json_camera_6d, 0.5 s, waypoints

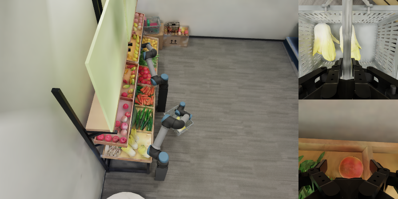R -366 -910 3379, -72 28 64, 7 -88 48, 85. L 438 223 2764, -1 57 82, -57 -68 46, 17. Camera 2679, 1 -56 -83
{"right": {"position": [-0.366, -0.910, 3.379], "rotation": [-0.693, -0.389, -0.608, 0.074, -0.876, 0.476], "gripper": 0.085}, "left": {"position": [0.438, 0.223, 2.764], "rotation": [-0.824, 0.462, -0.329, -0.567, -0.684, 0.460], "gripper": 0.017}}

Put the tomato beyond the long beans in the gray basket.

{"right": {"position": [-0.371, -0.898, 3.410], "rotation": [-0.722, -0.666, -0.188, 0.538, -0.711, 0.454], "gripper": 0.072}, "left": {"position": [0.438, 0.223, 2.765], "rotation": [-0.824, 0.462, -0.329, -0.566, -0.684, 0.460], "gripper": 0.000}}
